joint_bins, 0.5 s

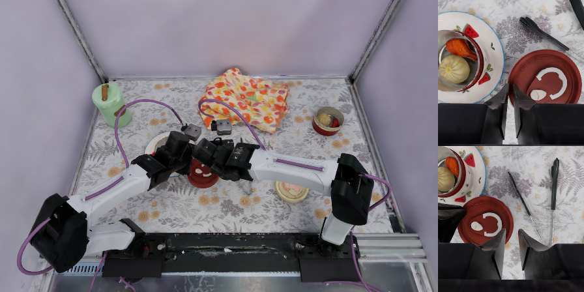R joints 65 99 78 -40 35 49, 239 31 153, 69 13 -71, 13 -99 -5, 22. L joints -37 69 40 -17 -7 -9, 259 137 110, 63 -30 -72, -43 -90 0, 8. Camera -176 19 937, 52 2 -86, 0 -100 -2

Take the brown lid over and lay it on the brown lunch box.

128 129 129 127 129 129 66 128 128 128 128 128 128 0
